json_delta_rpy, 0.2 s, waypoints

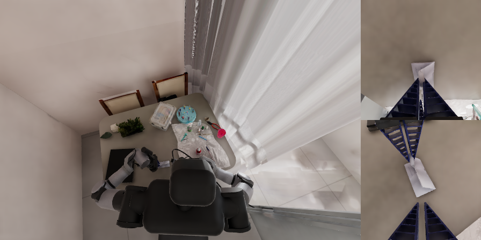R 255 83 30, 13 75 -65, 98 -18 0, 12. L 252 193 36, 4 -24 -97, 99 12 1, 8. Camera 12 9 1239, 47 2 -88, 3 -100 -1

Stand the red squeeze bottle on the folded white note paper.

{"right": {"position": {"x": 2.1, "y": -6.4, "z": 9.5}, "rotation": {"roll": 1.3, "pitch": -0.8, "yaw": 0.3}, "grip": 0.12}, "left": {"position": {"x": -4.7, "y": -5.0, "z": -1.9}, "rotation": {"roll": -0.9, "pitch": 0.5, "yaw": -0.9}, "grip": 0.00}}
